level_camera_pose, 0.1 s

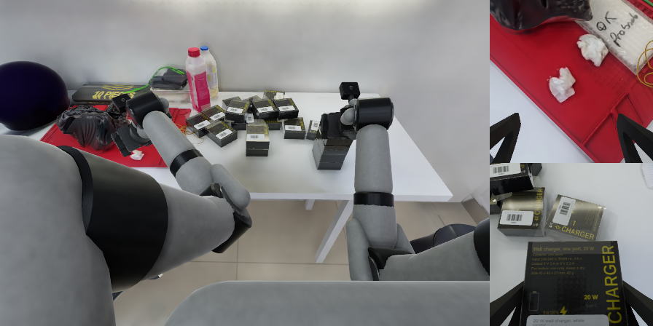R 268 436 564, 1 70 72, 100 -1 -1, 73. L -306 467 541, -43 76 48, 75 1 67, 84. Base. Camera 562, 0 72 70, 100 0 0
R567609391501570572600499499073 L423617385457576548575501567084 B500500500

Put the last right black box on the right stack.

R567610391501570572600499499059 L423617385456576548575501567085
